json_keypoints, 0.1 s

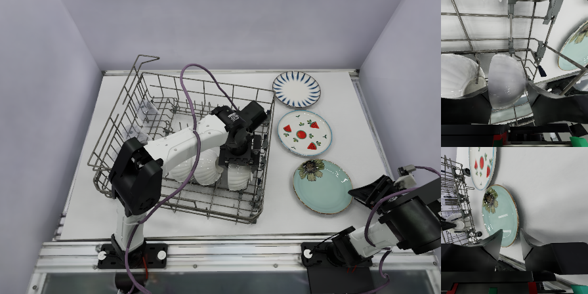R 176 -399 48, 72 37 -58, -20 -70 -69, 41. L 243 -26 112, 13 -21 -97, -15 -97 20, 64. Camera -111 44 856, 50 0 -87, -1 -100 0
{"right": {"points": [89.4, -443.9, 118.1, 182.0, -377.8, 69.0, 169.8, -420.7, 26.7]}, "left": {"points": [227.2, 0.1, 228.5, 236.4, -66.5, 120.5, 248.8, 15.1, 104.0]}}

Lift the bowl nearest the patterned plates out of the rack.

{"right": {"points": [89.5, -444.0, 118.0, 182.1, -377.8, 69.1, 169.8, -420.7, 26.6]}, "left": {"points": [229.2, 18.9, 233.3, 236.9, -48.1, 129.5, 245.9, 8.8, 111.1]}}
